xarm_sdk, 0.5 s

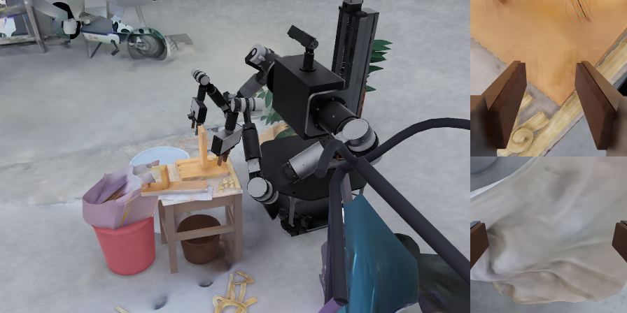R 403 -464 355, 23 2 -97, 0 -100 -3, 74. L 427 96 515, 14 -17 -98, -84 -54 -3, 29. Camera 868 1477 1529, -28 -78 -56, -94 34 0
right.set_servo_cartesian([403.2, -463.9, 355.3, -178.5, -13.4, -0.5])
right.set_gripper_position(850)
left.set_servo_cartesian([427.1, 95.6, 515.3, -178.4, -12.4, -57.3])
left.set_gripper_position(336)

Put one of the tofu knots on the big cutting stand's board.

left.set_servo_cartesian([449.0, 145.6, 500.2, -180.9, -11.4, -79.5])
left.set_gripper_position(348)
